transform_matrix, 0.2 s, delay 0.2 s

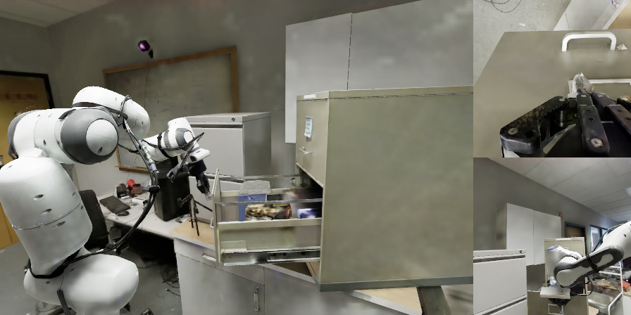R 516 55 361, 15 -28 -95, 84 54 -2, 1. Camera -180 -550 739, 82 53 -22, 54 -84 -4
matrix: -0.514 0.844 0.152 0.516 0.797 0.535 -0.279 0.055 -0.317 -0.022 -0.948 0.361; gripper: 0.001

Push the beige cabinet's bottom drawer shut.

matrix: -0.528 0.828 0.188 0.534 0.777 0.561 -0.285 0.040 -0.342 -0.005 -0.940 0.363; gripper: 0.000
